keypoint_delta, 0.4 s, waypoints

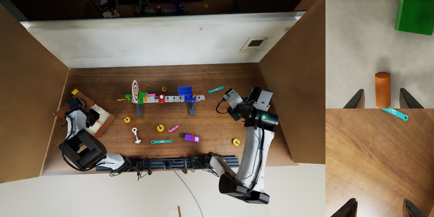R 358 621 242, 17 84 51, 73 -46 51, 38. L -450 823 225, -15 98 11, 55 0 83, 29. Camera 909, -1 94 35, 100 1 0

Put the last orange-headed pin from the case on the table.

R500500500496502498503498502 L498519501498501497503501504
